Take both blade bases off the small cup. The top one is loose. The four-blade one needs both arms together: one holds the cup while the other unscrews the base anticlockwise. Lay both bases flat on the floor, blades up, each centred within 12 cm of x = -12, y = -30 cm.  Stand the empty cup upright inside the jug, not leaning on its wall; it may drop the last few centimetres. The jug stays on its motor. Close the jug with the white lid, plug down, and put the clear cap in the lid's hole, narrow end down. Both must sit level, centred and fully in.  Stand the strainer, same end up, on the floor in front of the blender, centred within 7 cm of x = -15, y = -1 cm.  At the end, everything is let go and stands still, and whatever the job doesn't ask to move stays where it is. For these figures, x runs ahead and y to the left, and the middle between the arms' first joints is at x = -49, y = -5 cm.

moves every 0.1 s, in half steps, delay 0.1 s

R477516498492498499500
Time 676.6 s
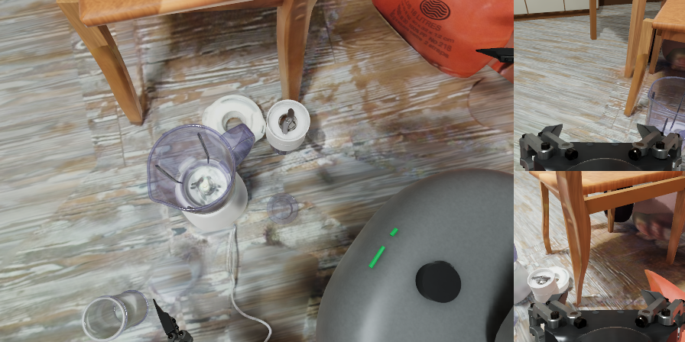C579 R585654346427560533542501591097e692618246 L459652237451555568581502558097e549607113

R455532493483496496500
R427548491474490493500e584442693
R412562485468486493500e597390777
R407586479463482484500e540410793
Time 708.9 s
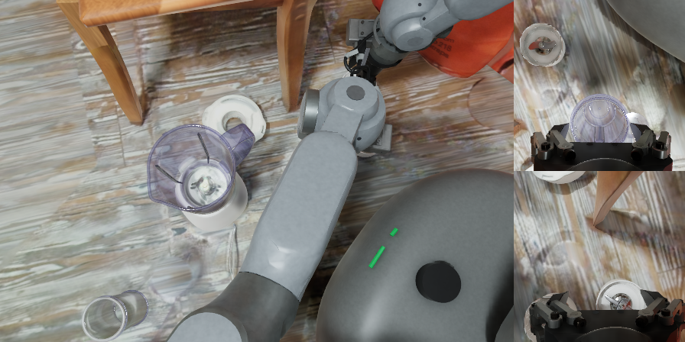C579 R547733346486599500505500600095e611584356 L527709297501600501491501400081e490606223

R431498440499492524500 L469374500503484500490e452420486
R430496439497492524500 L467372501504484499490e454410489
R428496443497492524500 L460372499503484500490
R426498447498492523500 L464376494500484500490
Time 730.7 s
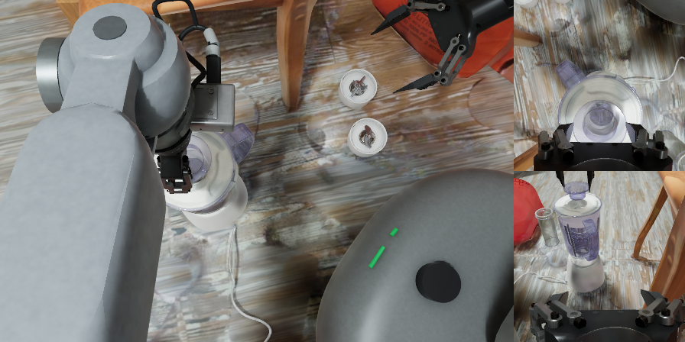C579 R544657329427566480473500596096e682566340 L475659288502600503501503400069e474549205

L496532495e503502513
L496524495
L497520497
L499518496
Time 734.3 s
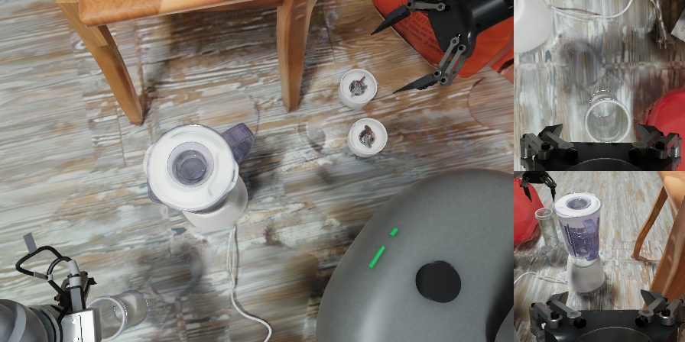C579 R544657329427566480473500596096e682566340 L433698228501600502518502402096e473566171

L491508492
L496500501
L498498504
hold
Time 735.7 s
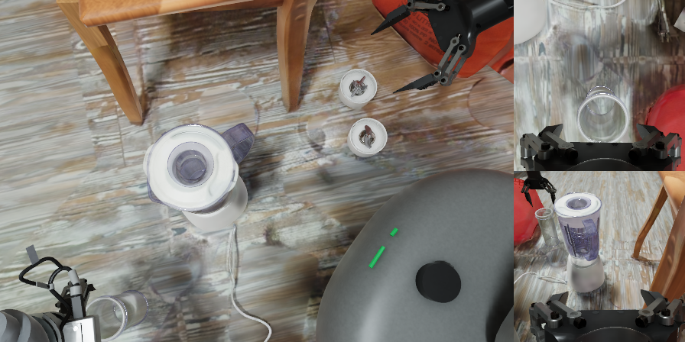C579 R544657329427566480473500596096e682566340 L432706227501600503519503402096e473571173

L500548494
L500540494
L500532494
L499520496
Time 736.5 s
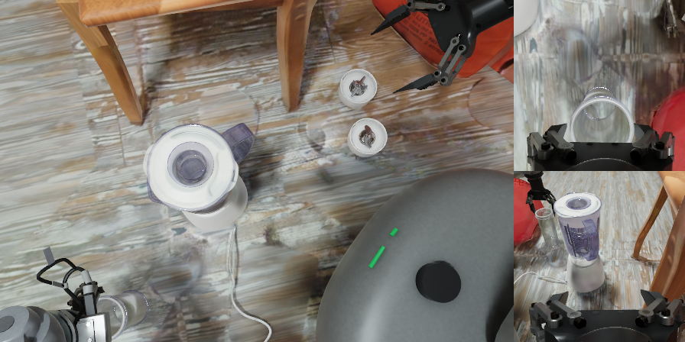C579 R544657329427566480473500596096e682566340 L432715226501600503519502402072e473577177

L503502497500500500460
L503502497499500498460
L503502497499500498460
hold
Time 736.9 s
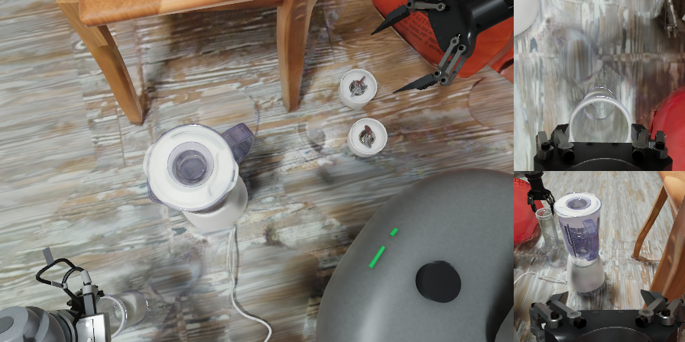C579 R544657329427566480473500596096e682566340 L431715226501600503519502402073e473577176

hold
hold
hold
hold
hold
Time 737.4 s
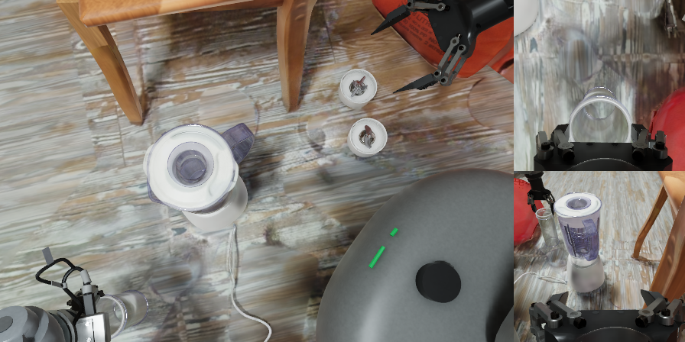C579 R544657329427566480473500596096e682566340 L432715226501600503519502402073e473577176

L502490499
L502480499
L504466505
L504456515
L530462527
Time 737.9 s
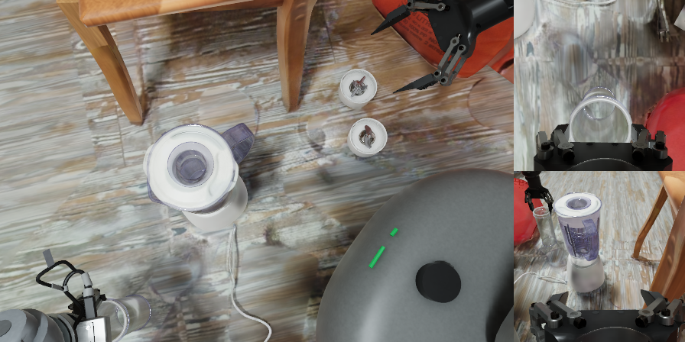C579 R544657329427566480473500596096e682566340 L434711225502600501519501402073e473575174

L551470536
L584482547
L599488555
L614492558e502512493
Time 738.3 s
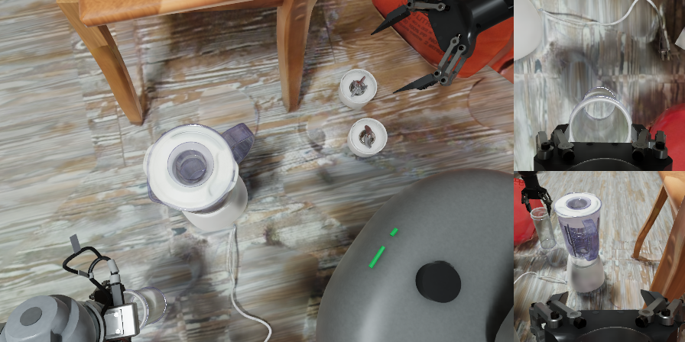C579 R544657329427566480473500596096e682566340 L449708231501600501520501402073e474573171

L613490559e502518499
L613494556
L612494555
L612494555
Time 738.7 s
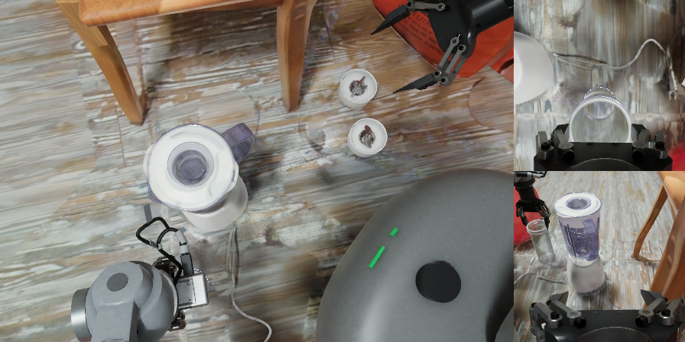C579 R544657329427566480473500596096e682566340 L471707241501600501520501402073e474576173

L613494554
L607496556e499532540
L601496558e502538546
L591496565
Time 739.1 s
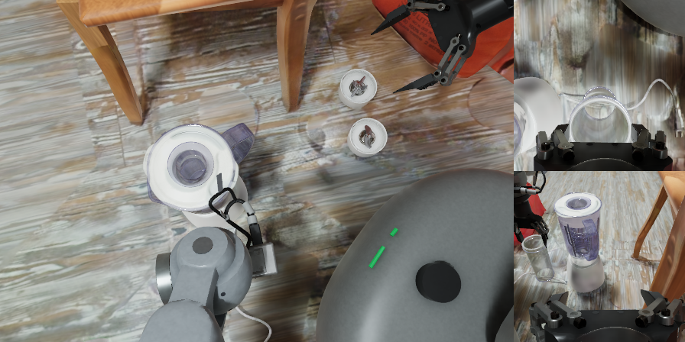C579 R544657329427566480473500596096e682566340 L493707251502600501520501402073e473581182

L584494565
L579494566
L579496566
L570500561e516540562
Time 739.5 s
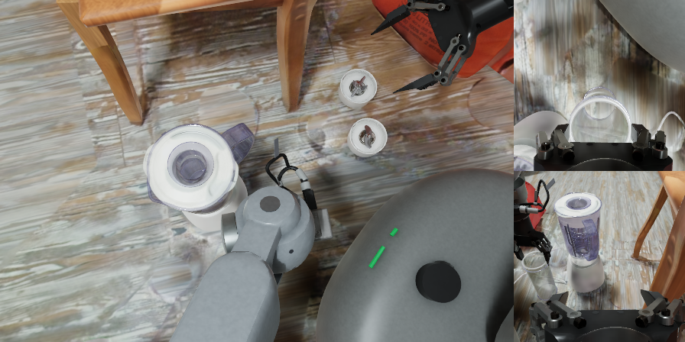C579 R544657329427566480473500596096e682566340 L510707263502600502519501402073e475588195

L561506553e518542553
L537518537
L520524527
L500530516
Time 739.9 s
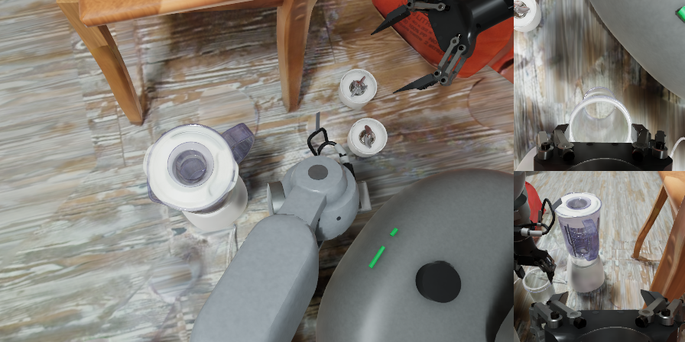C579 R544657329427566480473500596096e682566340 L520710270502600502518501402073e478594203

L495528510
L491520508
L492512506
L494504508501500502525e505512496
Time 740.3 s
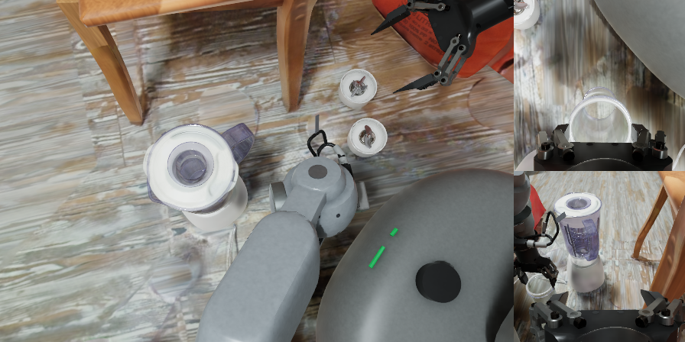C579 R544657329427566480473500596096e682566340 L520715270502600501519501402073e479597205

L494500508501500502525e503510495
L494500505501498502522
L491498508501498502506
L492498506
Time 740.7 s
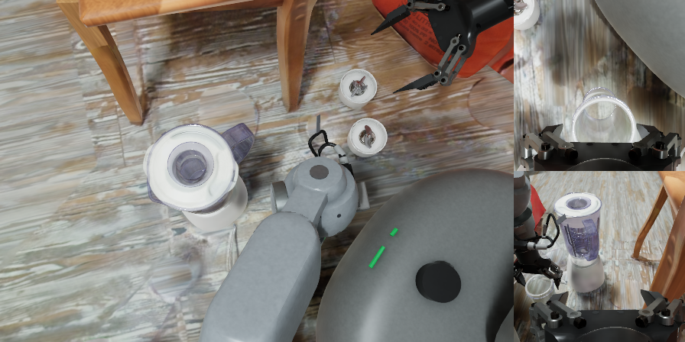C579 R544657329427566480473500596096e682566340 L520715271502600502519501402096e480599204

L492498506
L495498504
L495498504
L497498503
L497498503
hold
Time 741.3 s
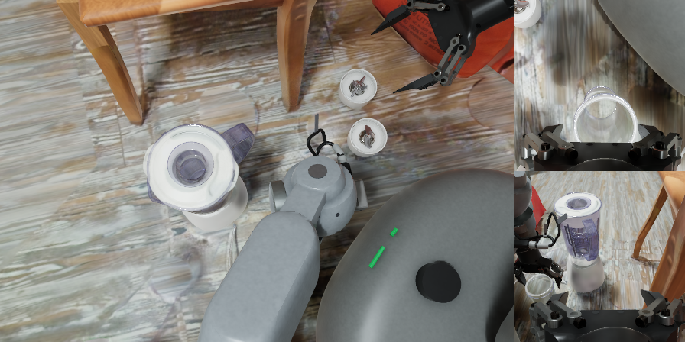C579 R544657329427566480473500596096e682566340 L520715271502600502519502402096e479598204

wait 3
L500480500
L500462500
L503438500
L504426499
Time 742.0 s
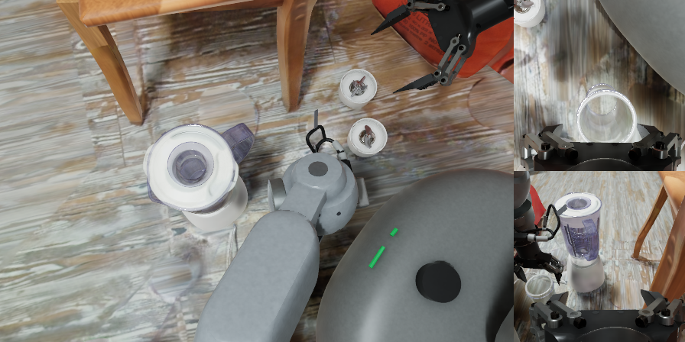C579 R544657329427566480473500596096e682566340 L519708271501600502520502402096e478595203

L498418494
L491418484e485466463
L478420464e484462440
L467422452
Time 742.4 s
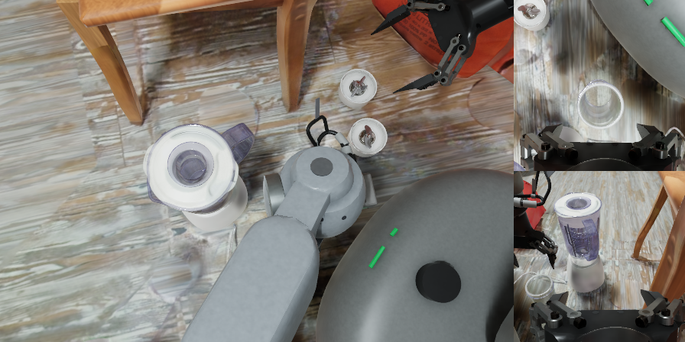C579 R544657329427566480473500596096e682566340 L516692267501600502520502402096e475586196

L458424444
L458426441
L465438449
L472448458
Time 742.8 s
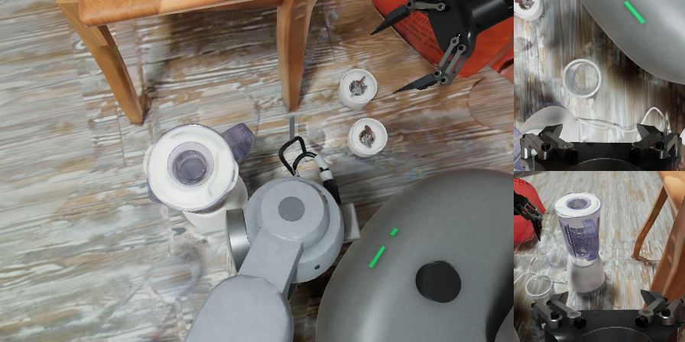C579 R544657329427566480473500596096e682566340 L506678256501600502520502402096e473577181

L483466470
L489478481e501466476
L498490488e499474493
L499496496
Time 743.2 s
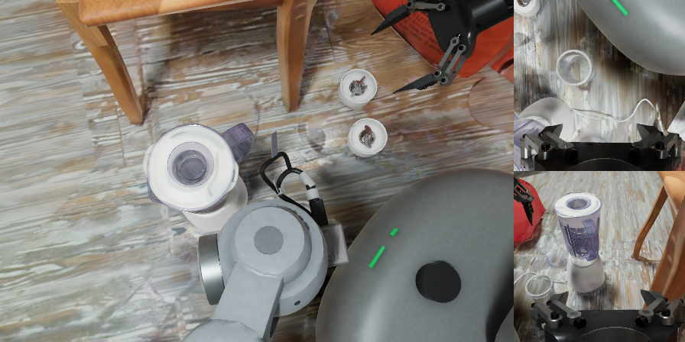C579 R544657329427566480473500596096e682566340 L503672252501600502520502402096e473572174

L505502496
L504502499
L504502499
L504502499
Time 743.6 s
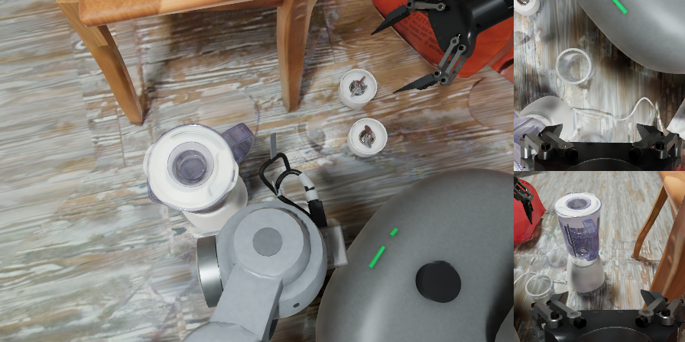C579 R544657329427566480473500596096e682566340 L503672252501600502520502402096e473571174

hold
hold
hold
hold
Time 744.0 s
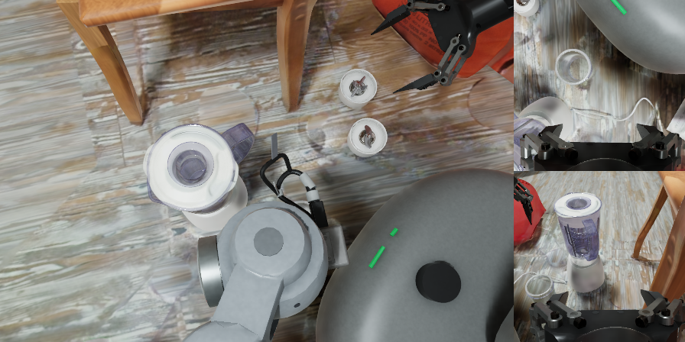C579 R544657329427566480473500596096e682566340 L503672252501600502519502402096e473571174

hold
hold
hold
hold
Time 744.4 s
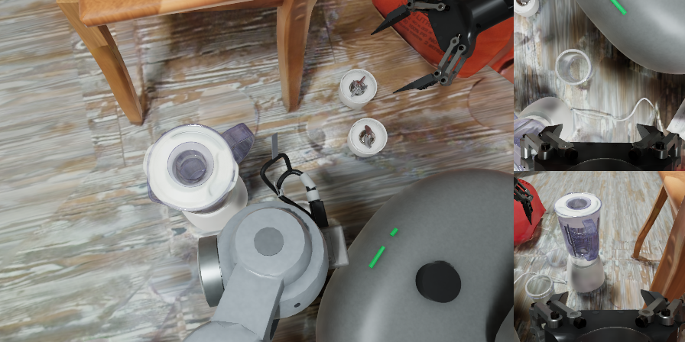C579 R544657329427566480473500596096e682566340 L503672252501600502519502402096e473571174

done
